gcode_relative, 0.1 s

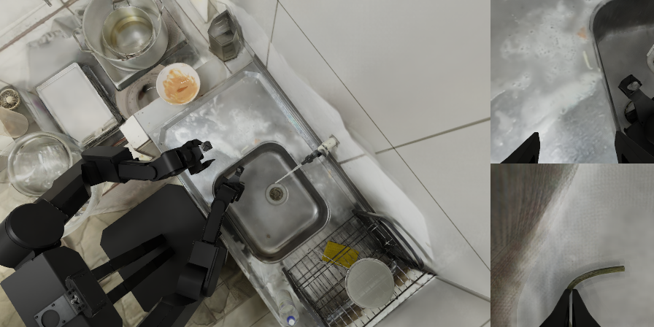R 470 33 15, 26 12 -96, 44 -90 0, 2. L 464 165 257, 64 -10 -76, -16 -99 0, 56. Camera 489 -26 1287, 6 8 -99, 81 -58 0

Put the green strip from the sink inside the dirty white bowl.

T1 G91 G1 X0.1 Y-0.6 Z1.7 A0.0 B0.0 C0.0 S0.0
T2 G91 G1 X0.0 Y0.0 Z0.0 A0.0 B0.0 C0.0 S56.5
